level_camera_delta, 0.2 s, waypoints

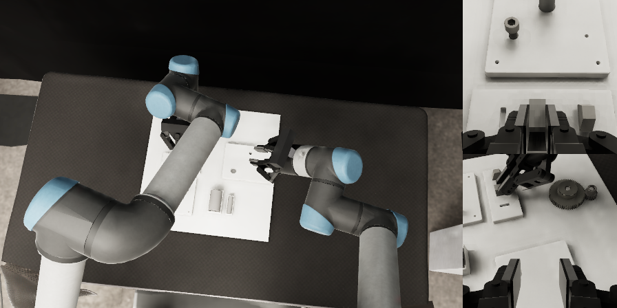R 66 1220 325, -65 71 27, 38 -1 93, 28. L -146 1342 356, -7 77 -63, -99 0 12, 12. Camera 1381, 0 97 26, 100 0 0

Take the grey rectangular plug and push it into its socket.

R500500500499501500501 L500500500500499500491
